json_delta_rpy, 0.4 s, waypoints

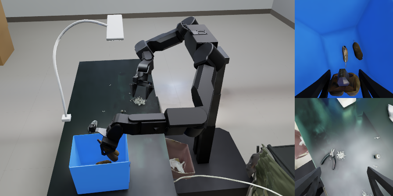R 334 48 154, 23 55 -81, 85 -52 -11, 83. L 524 493 183, 41 -9 -91, -21 -98 0, 50. Camera 432 1384 1056, -9 -82 -56, -99 11 0

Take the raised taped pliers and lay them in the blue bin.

{"right": {"position": {"x": -27.7, "y": 18.5, "z": -12.9}, "rotation": {"roll": -6.3, "pitch": 3.1, "yaw": -3.3}, "grip": 0.84}, "left": {"position": {"x": 7.7, "y": 7.4, "z": -54.9}, "rotation": {"roll": 0.5, "pitch": 2.5, "yaw": 2.2}, "grip": 0.08}}
